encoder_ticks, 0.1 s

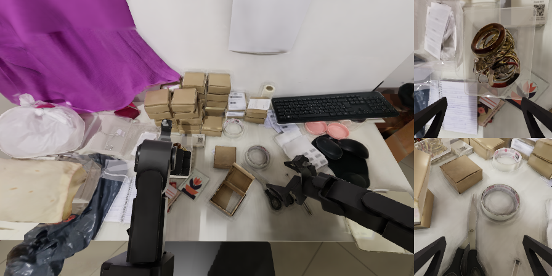R joints -2 51 50 -98 -35 3 9, 417 -199 67, 55 56 -61, 71 -70 -1, 98. L joints -5 10 -5 110 -18 -3 -89, 436 150 118, 28 13 -95, -4 -99 -15, 95. Torso joints 20. Base. Camera 219 22 624, 52 1 -86, 0 -100 -1
2031,2630,2612,931,1647,2087,2153,98,1995,2162,1995,3295,1838,2009,1033,95,20,0,0,2048

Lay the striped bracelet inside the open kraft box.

2031,2630,2612,931,1647,2087,2153,100,1996,2160,1995,3292,1840,2013,1033,97,20,0,0,2048
